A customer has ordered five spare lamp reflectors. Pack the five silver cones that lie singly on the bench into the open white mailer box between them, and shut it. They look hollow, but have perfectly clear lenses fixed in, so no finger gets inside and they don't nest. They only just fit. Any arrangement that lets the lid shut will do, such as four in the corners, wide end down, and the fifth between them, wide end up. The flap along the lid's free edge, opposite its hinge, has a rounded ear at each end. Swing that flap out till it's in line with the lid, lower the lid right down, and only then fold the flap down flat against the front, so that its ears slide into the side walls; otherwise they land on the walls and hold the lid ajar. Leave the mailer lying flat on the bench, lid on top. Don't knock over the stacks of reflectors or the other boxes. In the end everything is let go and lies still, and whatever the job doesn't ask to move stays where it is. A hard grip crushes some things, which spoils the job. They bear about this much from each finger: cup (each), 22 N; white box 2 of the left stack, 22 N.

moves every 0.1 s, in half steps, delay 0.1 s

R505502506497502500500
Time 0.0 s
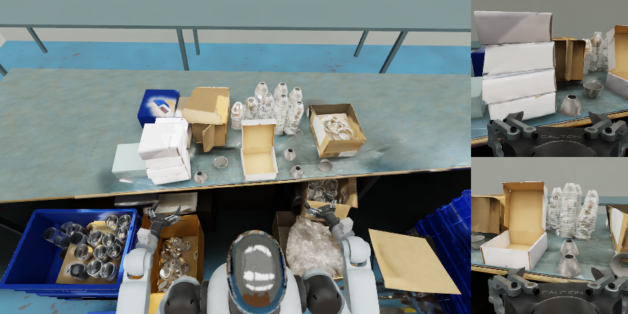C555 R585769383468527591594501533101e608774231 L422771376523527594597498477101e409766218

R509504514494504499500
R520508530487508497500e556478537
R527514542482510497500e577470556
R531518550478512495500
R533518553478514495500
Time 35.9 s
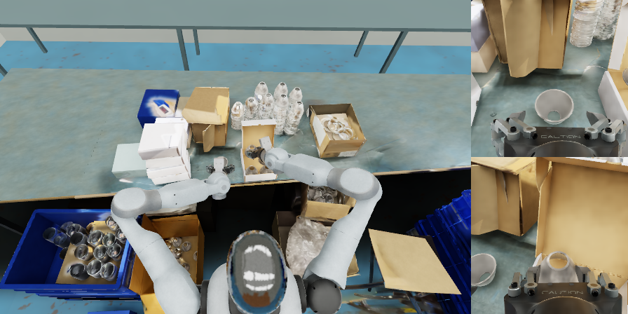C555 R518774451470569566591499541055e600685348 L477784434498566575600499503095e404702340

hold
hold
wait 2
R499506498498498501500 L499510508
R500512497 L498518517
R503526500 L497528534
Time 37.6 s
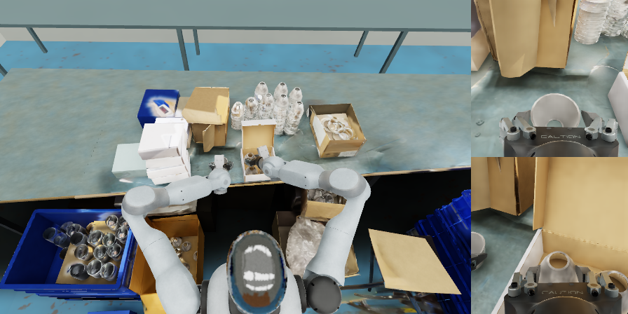C555 R516793451470570565591500542055e596694354 L476794445498566575600498504080e409710344

R503504500 L498500501500500500493
R504502502 L498498501500500500493
R506502501500500500494 L498500501500500500493
R506502501500500500493 L498500501500500500495
R506502501499500498493 L498500501500500500495
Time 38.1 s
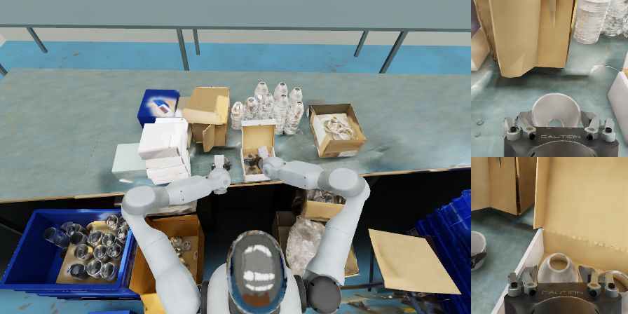C555 R516793452469569565590500543064e596695354 L476794445498567575600498504075e408710344

L498500501500500500506
hold
hold
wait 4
R500492500
R500484500
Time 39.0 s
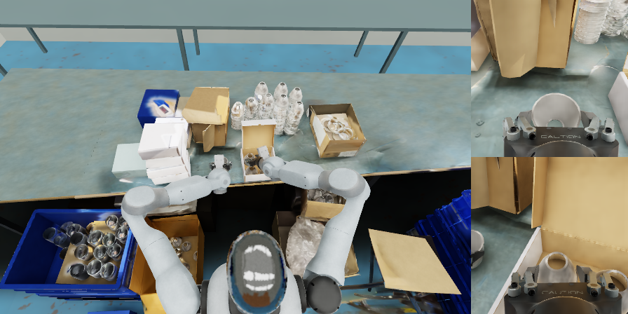C555 R517794452470570565590500543060e596694354 L476794445498567575600498504075e408710344

R500462500 L500492500
R500444497 L500486500
R513438494501502502500 L504478499
R525446487501504502500e540482473 L512474498
R543468477501504502500e549492468 L518466500
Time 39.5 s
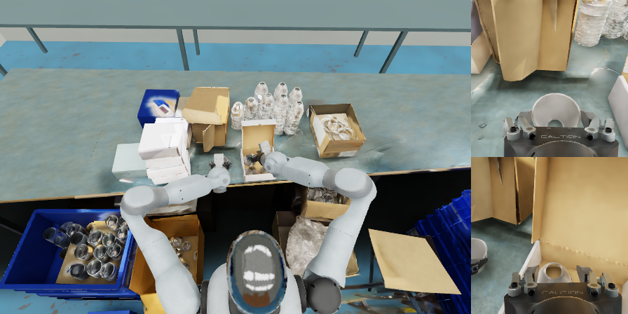C555 R519783451471570565591500542060e600689350 L476791445498567575600498505075e408709344

R550480472503504500500 L524464498
R560490469502506499500 L536464499
R559492467501506502500 L543468499
R560490469501506502500 L547468500500504500500e519504513
R561492468 L545468502e519506513
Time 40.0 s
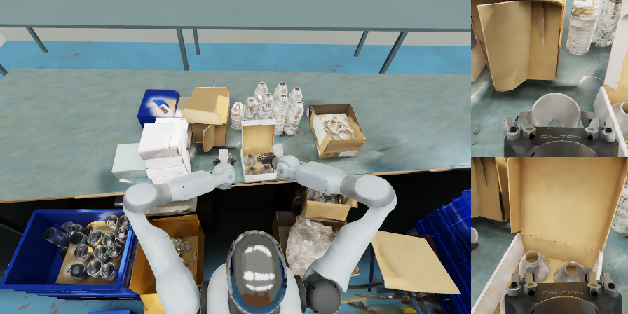C555 R533779444474569568593500537060e612687341 L483783445498567574600498504075e412705346

R560490469500504500500 L544472503
R561492468500506500500 L545474502
R559492467500506500500 L542472501500502500500
R559492467500506500500 L544474500
R560490469503506500500 L545476502502502499500
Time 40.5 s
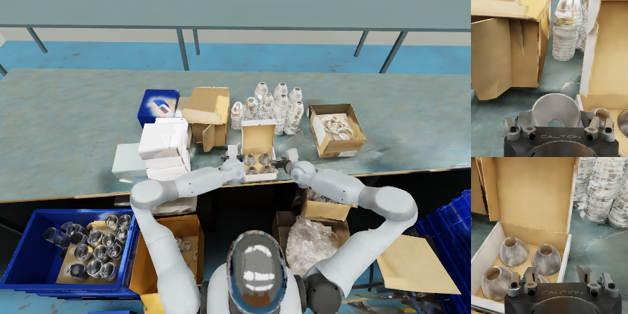C555 R549776437477569569595500532060e624688329 L493776445499567574600498503075e417705349

R560490469503506500500e547520444 L547478500e526506513
R561492468500506500500 L545478502500502500500e527508514
R558490470500506500500 L548480502
R558488470501506502500 L547484500
R560490469501506502500 L548490499500502500500
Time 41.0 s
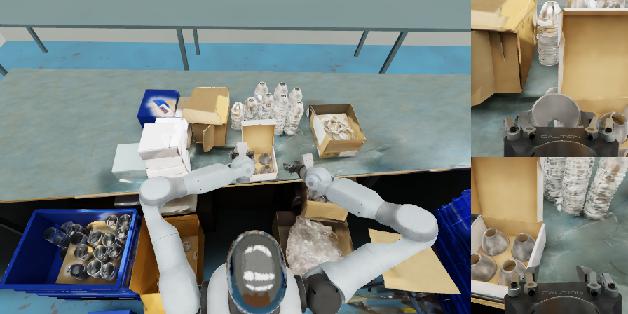C555 R566774430481568571596499527060e635692315 L504771445500567574600498501075e425705352

R560490469501506502500 L550492501
R558490470501506502500 L548494502502502499500
R558490470501506502500 L548500502e534516513
R557488472500506500500 L547504500500502500500e534520513
R552488473501504502500 L546510499
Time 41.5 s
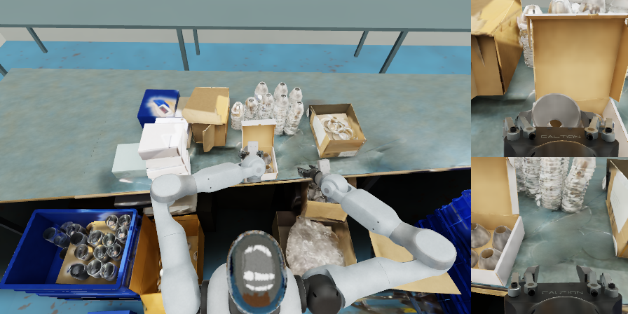C555 R582772422485568572598499521060e644701298 L516770446502566575600498499075e433706356

R548488476503504500500 L537508501
R536494481 L526510500
R527492486501504502500 L518506500
R524494488 L516506500500502500500
R522492492 L513506500
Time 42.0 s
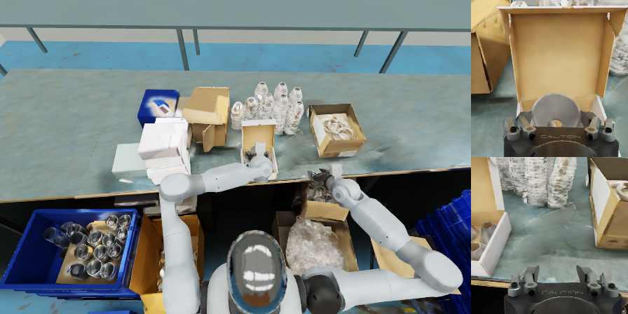C555 R592770416487567573598500518060e647712286 L523772446503566575600498499075e440708358

R516490494 L510506500
R515492496503502500500 L512504498
R513492497 L509504498
R511494494 L510504500
R510492497502502499500 L512506498
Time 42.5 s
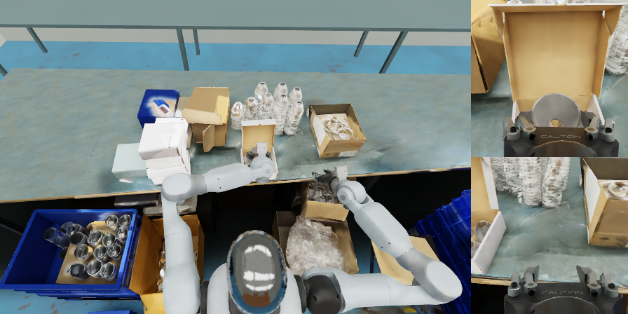C555 R597770415488567573599500517060e648718281 L525773446503567575600498498075e441709358

R512494495 L513506497
R506494498 L509504498
R502496499 L504502499
R498496501
R498496501
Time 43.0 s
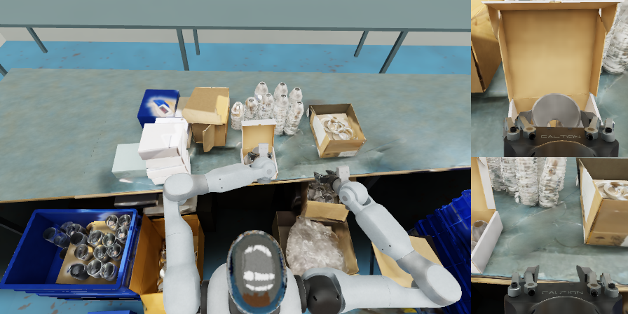C555 R599769414489567574599499516060e648720280 L526774446503567575600498498075e442709358

R498496501
R498496501
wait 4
L500506500
L500510500
L502520499
L502526499
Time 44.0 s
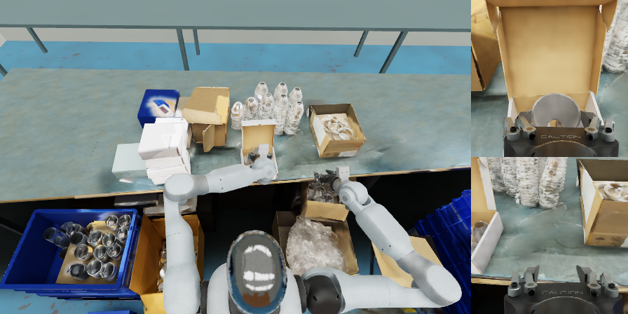C555 R598769414489567574599499516060e648720280 L526775446503566575600498498075e443710358

L502538499
L500544500
L500548500e498544501
L500548500e497550500
L499540498
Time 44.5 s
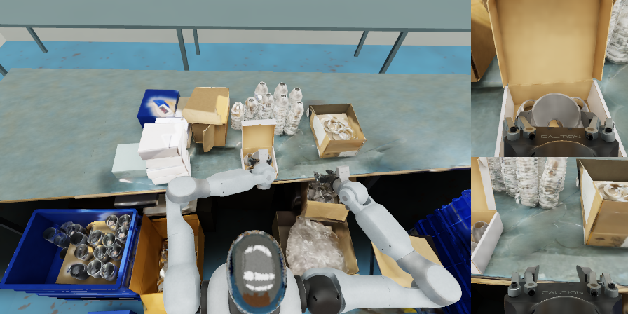C555 R598769414489567574599499516060e648720280 L527786446503566575600498498075e443717359

L498528501
L500518503
L500514500
L503504500500502500514
L502502499500502500507e496512498
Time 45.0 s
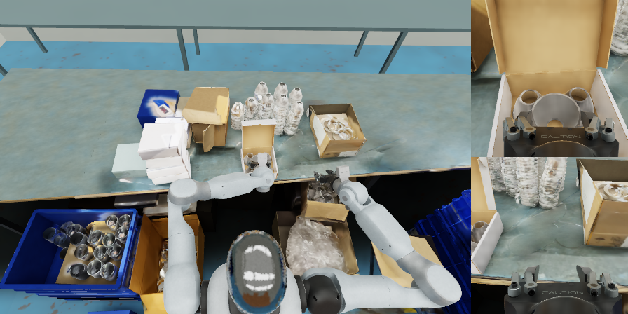C555 R598769414489567574599499516060e648720280 L526792446503567575600498498076e444722359

Le497512500
hold
hold
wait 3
L500492500
L500484500
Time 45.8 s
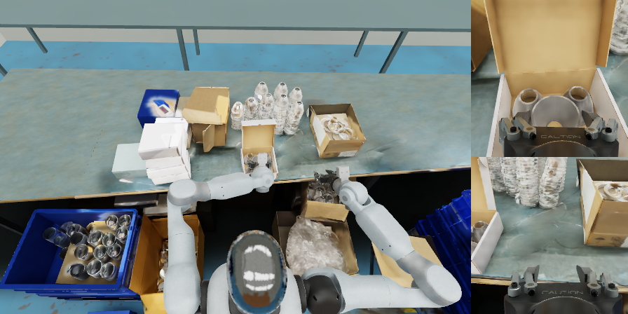C555 R598769414489567574599499516060e648720280 L527792445503567575600498497082e443722359

L500460503
L498444501
L498434504505506506495
L498440504509514511495e482482497
L494452505511522517493e475486495
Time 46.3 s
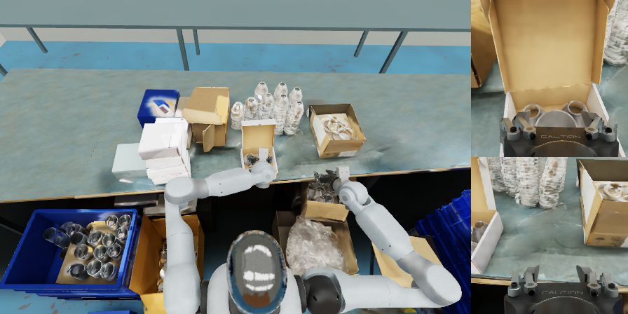C555 R598769414489567574599499516060e648720280 L526780446504565576600501494079e441717358

L491462505514526520493
L492466506515526521493
L491468505513526523493
L491468505513528523493
L489466506515528521493e467474488
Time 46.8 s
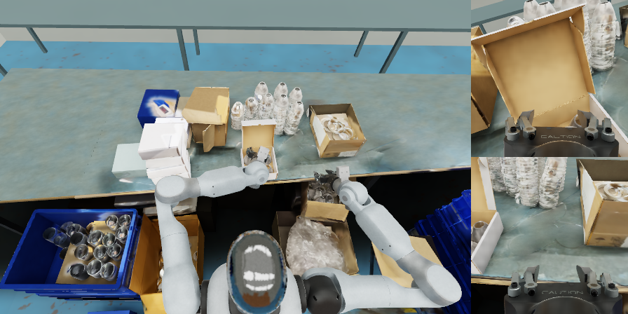C555 R598769414489567574599499516060e648720280 L524769448511556582594522472068e434710356

L489468506513528523493e469474487
L491468505513526523493
L489466506516526523493
L491470505513528523493
L487470506513526523493e481442480
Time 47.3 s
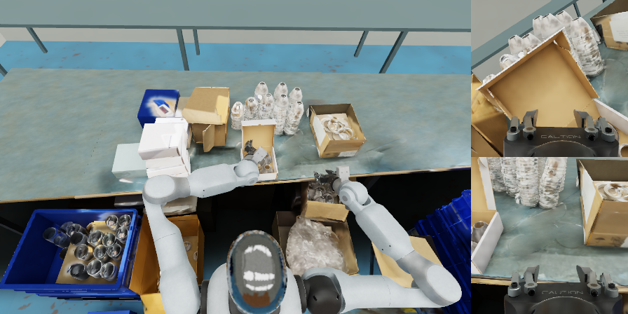C555 R598769414489567574599499516060e648720280 L522760450522548585577545454057e427701352

L486468509515526521493e485438476
L489470506515528524493
L485470507515526524493
L488468507515526521493
L488470507513526523493
